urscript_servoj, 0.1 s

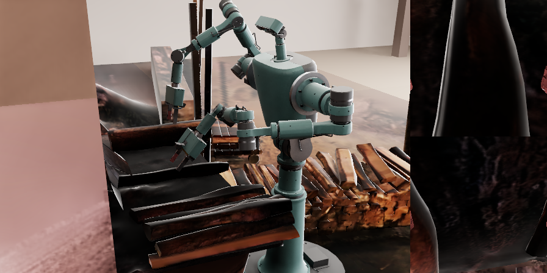R joints 60 115 74 88 -133 -51 -22, 412 -264 173, 17 12 -98, 1 99 12, 86. L joints -7 111 18 -75 -50 81 -105, 463 -35 56, 64 -1 -77, -2 -100 1, 86. Camera 961 1676 823, -32 -88 -34, -94 34 0
servoj([1.0473, 2.0076, 1.2929, 1.5314, -2.3285, -0.8977, -0.3757]) # right
rq_move(0) # right
servoj([-0.1144, 1.9393, 0.3064, -1.3166, -0.8649, 1.4174, -1.8394]) # left
rq_move(0) # left

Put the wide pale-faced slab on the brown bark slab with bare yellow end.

servoj([1.0468, 2.0121, 1.2972, 1.5278, -2.3265, -0.9000, -0.3697]) # right
servoj([-0.0804, 1.9354, 0.3427, -1.3051, -0.8386, 1.3851, -1.8565]) # left
